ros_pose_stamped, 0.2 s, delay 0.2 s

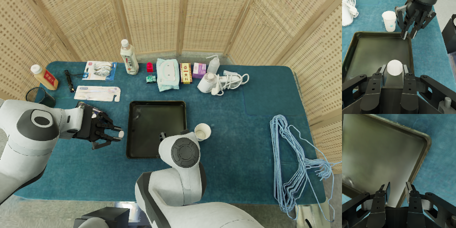R 350 -14 128, 19 18 -97, -88 -41 -25, 28. L 379 166 209, 6 -71 -71, -100 -9 0, 26. Camera 217 -39 882, 35 1 -94, 6 -100 1
right_pose: {position: {x: 0.3501, y: -0.0143, z: 0.1280}, orientation: {x: -0.840, y: 0.526, z: -0.033, w: 0.127}}
right_gripper: {position: 0.0283}
left_pose: {position: {x: 0.3785, y: 0.1663, z: 0.2093}, orientation: {x: 0.681, y: -0.624, z: 0.281, w: 0.260}}
left_gripper: {position: 0.0263}

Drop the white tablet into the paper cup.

right_pose: {position: {x: 0.3806, y: 0.0698, z: 0.2342}, orientation: {x: -0.932, y: 0.244, z: -0.001, w: 0.267}}
right_gripper: {position: 0.0281}
left_pose: {position: {x: 0.3785, y: 0.1661, z: 0.2094}, orientation: {x: 0.682, y: -0.624, z: 0.281, w: 0.260}}
left_gripper: {position: 0.0000}
